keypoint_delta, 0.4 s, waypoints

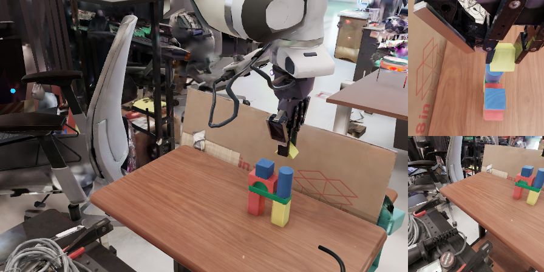R 163 354 640, 2 100 3, -56 4 -82, 29. Camera 546, 0 46 89, 100 0 0

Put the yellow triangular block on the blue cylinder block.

R507520506484501470515498520
